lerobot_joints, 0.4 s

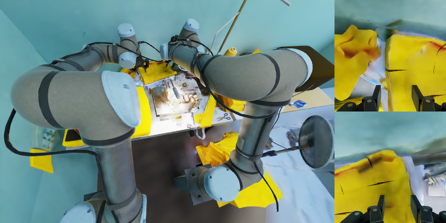R joints -82 -123 -80 -53 100 16, 761 -233 149, 23 19 -95, -10 -97 -22, 44. L joints -98 -127 -75 -56 81 -16, 741 -24 128, 20 -19 -96, 10 -97 21, 51. Camera 69 4 740, 46 -19 -86, -22 -97 10
{"right_j1.pos": -81.9, "right_j2.pos": -123.4, "right_j3.pos": -79.7, "right_j4.pos": -52.9, "right_j5.pos": 100.2, "right_j6.pos": 16.0, "right_grip.pos": 50, "left_j1.pos": -97.6, "left_j2.pos": -127.3, "left_j3.pos": -75.3, "left_j4.pos": -56.1, "left_j5.pos": 81.4, "left_j6.pos": -15.6, "left_grip.pos": 58}

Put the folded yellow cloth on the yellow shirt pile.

{"right_j1.pos": -81.9, "right_j2.pos": -123.4, "right_j3.pos": -79.7, "right_j4.pos": -52.9, "right_j5.pos": 100.2, "right_j6.pos": 16.0, "right_grip.pos": 50, "left_j1.pos": -97.5, "left_j2.pos": -127.8, "left_j3.pos": -75.3, "left_j4.pos": -55.8, "left_j5.pos": 81.4, "left_j6.pos": -15.6, "left_grip.pos": 59}
